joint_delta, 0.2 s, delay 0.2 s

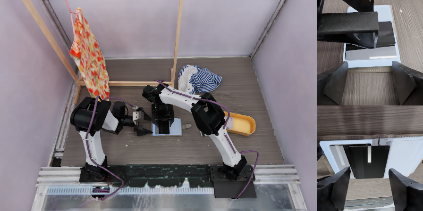R joints 48 132 105 -67 4 48, 254 8 29, 0 -9 -100, 2 -100 9, 61. L joints -15 112 27 48 71 37, 250 77 23, -1 -98 -20, -100 1 -1, 71. Camera -169 20 968, 50 1 -87, -1 -100 -2

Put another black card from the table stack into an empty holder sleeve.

R503523525484512510499 L499520485553492476499
